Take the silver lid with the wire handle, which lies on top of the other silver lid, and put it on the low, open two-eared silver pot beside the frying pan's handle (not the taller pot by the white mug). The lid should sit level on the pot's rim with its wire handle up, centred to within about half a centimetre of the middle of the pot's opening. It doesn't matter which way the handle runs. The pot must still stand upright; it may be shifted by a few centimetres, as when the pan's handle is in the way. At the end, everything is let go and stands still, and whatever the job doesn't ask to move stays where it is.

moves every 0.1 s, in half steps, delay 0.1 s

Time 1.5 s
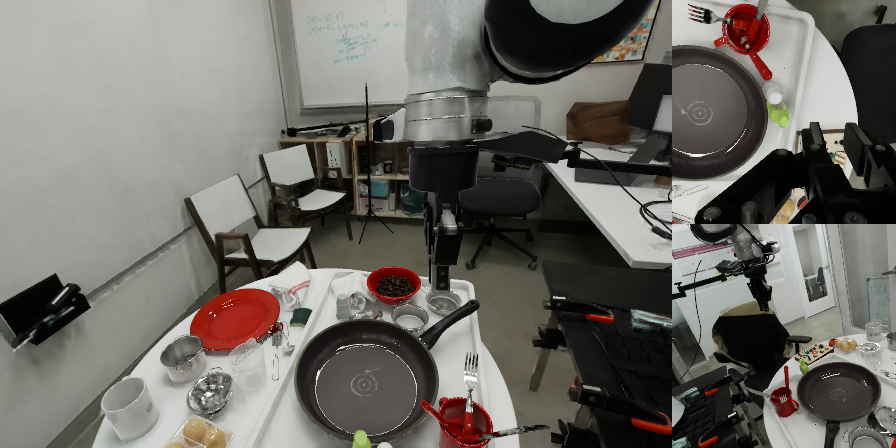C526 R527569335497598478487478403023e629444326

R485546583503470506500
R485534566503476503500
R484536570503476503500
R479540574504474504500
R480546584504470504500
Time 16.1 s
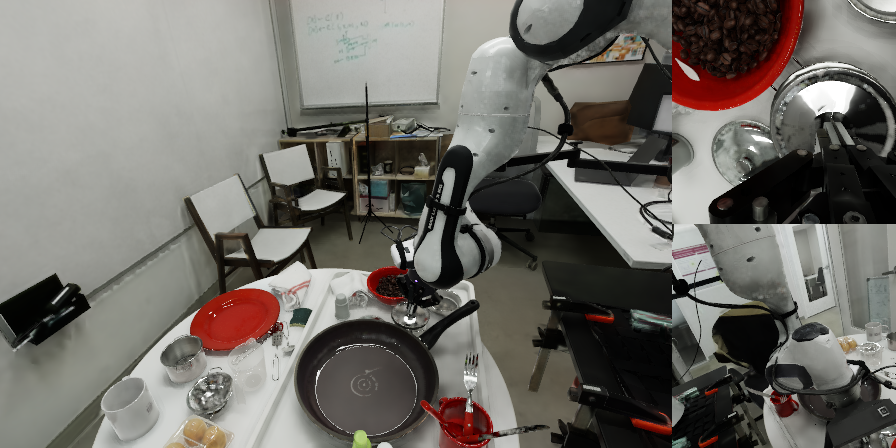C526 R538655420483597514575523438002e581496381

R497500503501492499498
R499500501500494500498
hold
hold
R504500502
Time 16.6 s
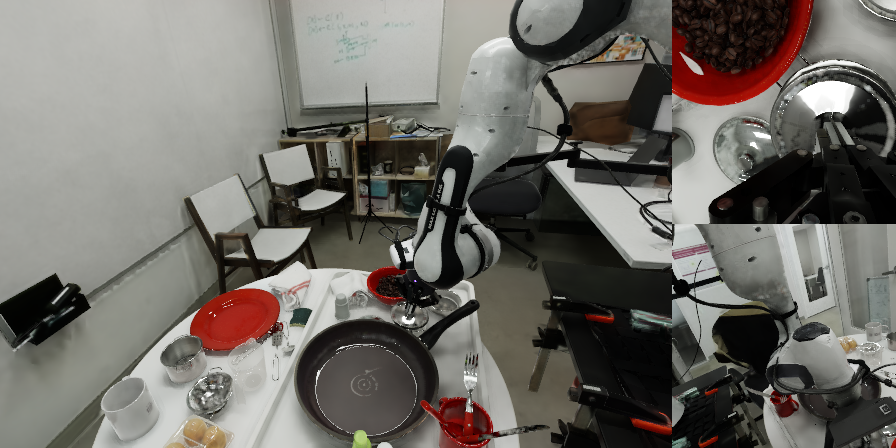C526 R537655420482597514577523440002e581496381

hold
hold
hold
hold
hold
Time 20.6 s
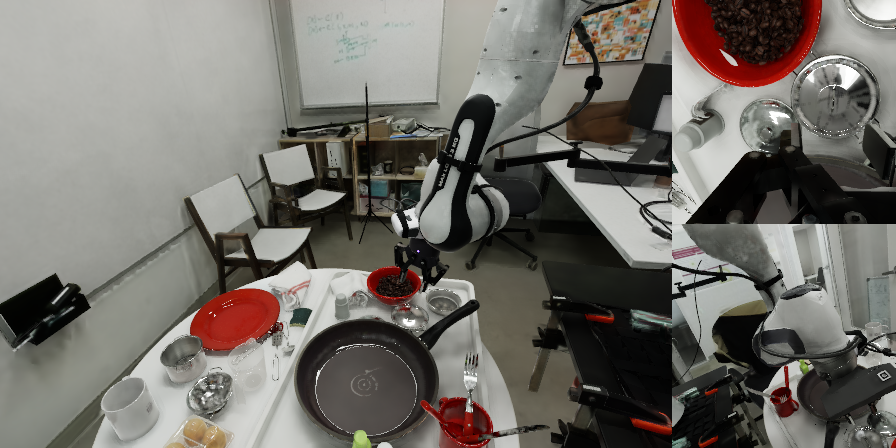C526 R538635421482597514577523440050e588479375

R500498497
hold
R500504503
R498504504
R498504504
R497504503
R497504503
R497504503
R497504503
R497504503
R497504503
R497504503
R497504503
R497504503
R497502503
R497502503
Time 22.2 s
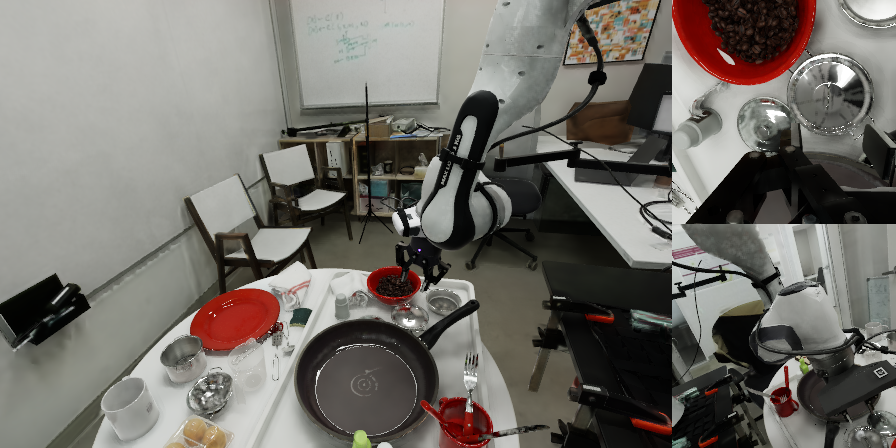C526 R539634420483598514577522440050e588477373

hold
hold
hold
hold
hold
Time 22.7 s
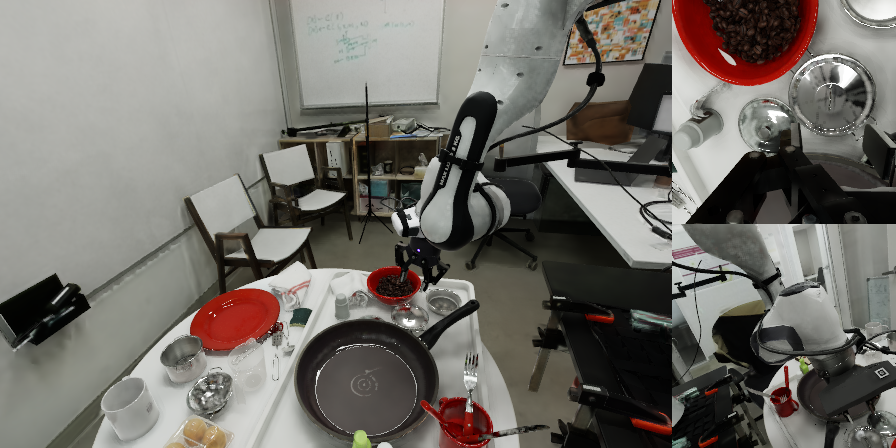C526 R538634420483597514577522440050e588477373

hold
hold
hold
hold
hold
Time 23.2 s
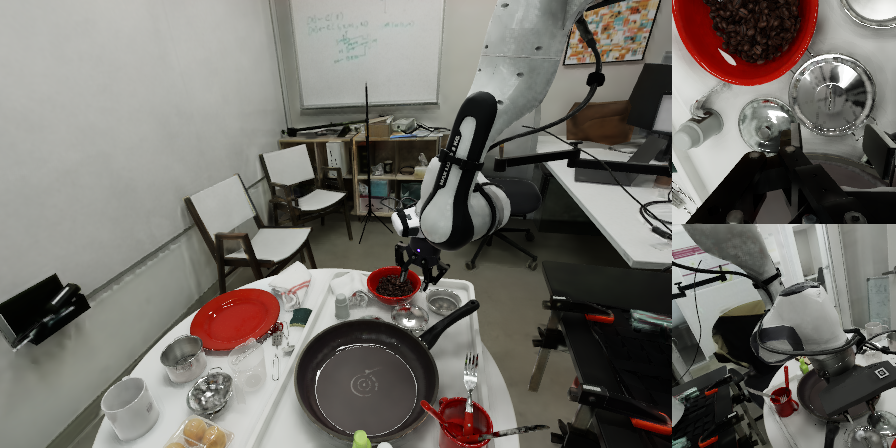C526 R538634420483597514577522440050e588477373

hold
hold
hold
hold
hold
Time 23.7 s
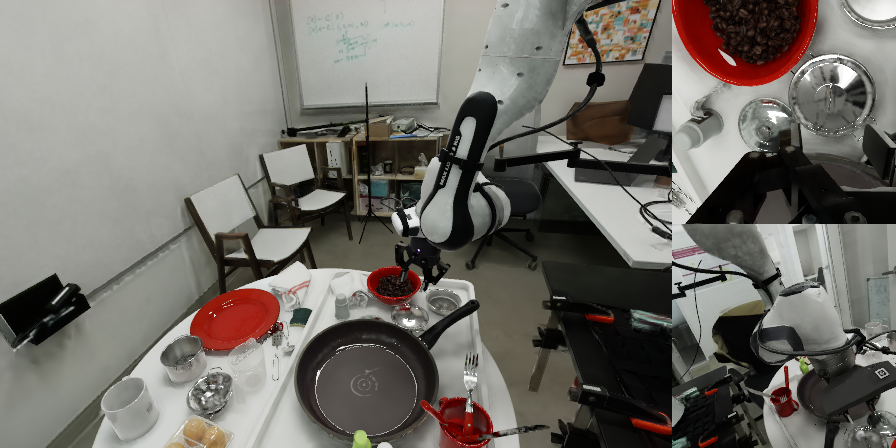C526 R538634420483597514577522440050e588477373

done
